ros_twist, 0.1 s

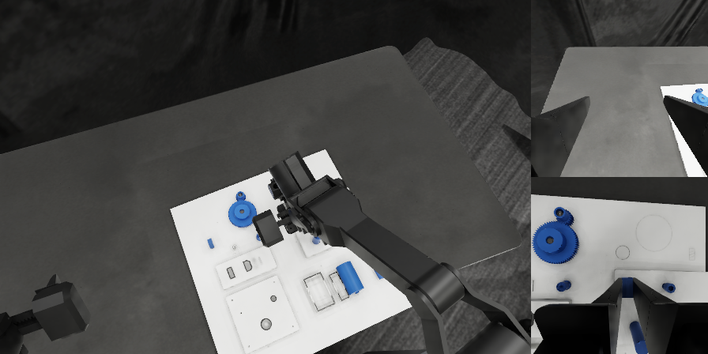R 400 -179 56, 38 -2 -92, 7 -100 5, 9. L 353 248 281, 75 -1 -66, -2 -100 0, 86. Camera 169 -34 789, 40 -14 -90, -36 -93 -1

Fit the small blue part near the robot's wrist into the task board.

right_twist: {linear: {x: -0.102, y: 0.221, z: 0.007}, angular: {x: -0.16, y: 0.04, z: -0.04}}
right_gripper: {position: 0.000}
left_twist: {linear: {x: 0.000, y: 0.000, z: 0.000}, angular: {x: 0.00, y: 0.00, z: 0.00}}
left_gripper: {position: 0.086}
